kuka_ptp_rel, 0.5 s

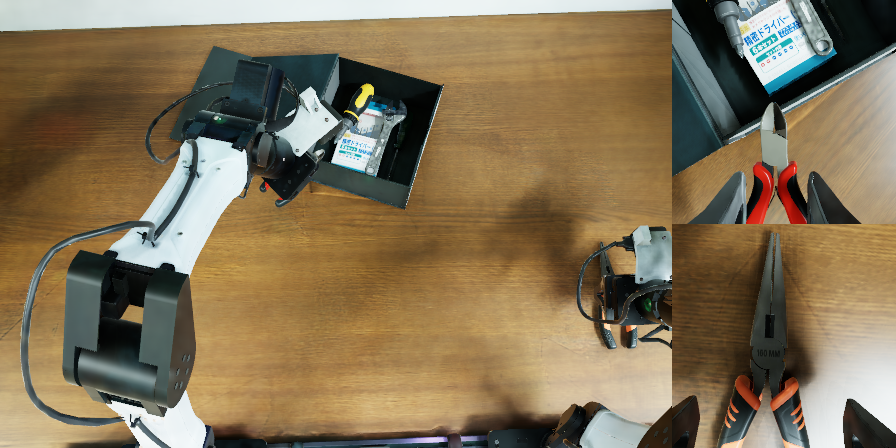R joints -39 80 33 -27 -13 -37, 223 -377 36, 36 1 -93, 1 -100 -1, 67. L joints -15 106 80 -41 15 31, 407 93 125, 28 -36 -89, -76 -65 2, 29. Camera 6 54 924, 36 -1 -93, -4 -100 0

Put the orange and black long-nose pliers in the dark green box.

R: PTP_REL {A1 0.32, A2 2.47, A3 -1.30, A4 3.80, A5 0.36, A6 0.38}
R: GRIP(67.3)
L: PTP_REL {A1 -5.84, A2 13.47, A3 20.28, A4 -6.94, A5 0.64, A6 1.66}
L: GRIP(0.0)
